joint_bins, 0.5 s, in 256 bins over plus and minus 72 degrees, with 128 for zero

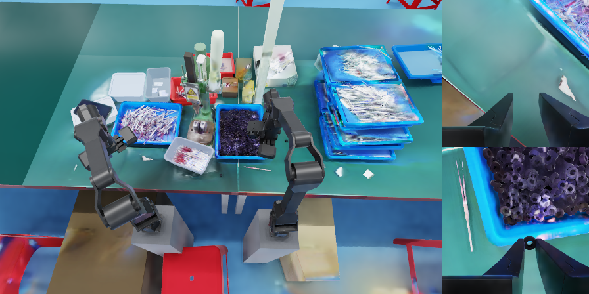R joints 6 99 72 -63 -4 -74, 306 -183 84, 0 7 -100, 99 -16 -1, 8. L joints 32 74 60 -61 -3 -9, 217 374 139, 20 17 -97, 66 -75 0, 21. Camera -176 -29 941, 47 2 -88, 4 -100 0

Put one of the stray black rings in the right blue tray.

135 139 126 142 128 136 0 128 128 128 128 128 128 63
